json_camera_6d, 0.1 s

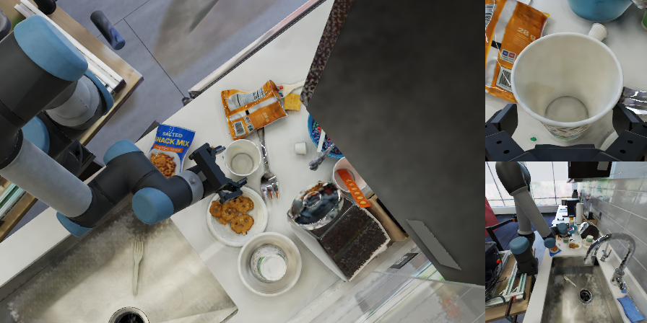R -24 9 1421, 58 -29 76, 57 81 -13, 85. Camera 1660, 0 -15 -99
{"arm": {"position": [-0.024, 0.009, 1.421], "rotation": [0.580, -0.511, -0.634, 0.574, 0.809, -0.127], "gripper": 0.085}}

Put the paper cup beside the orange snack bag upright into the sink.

{"arm": {"position": [-0.020, 0.009, 1.424], "rotation": [0.581, -0.513, -0.632, 0.575, 0.808, -0.128], "gripper": 0.085}}
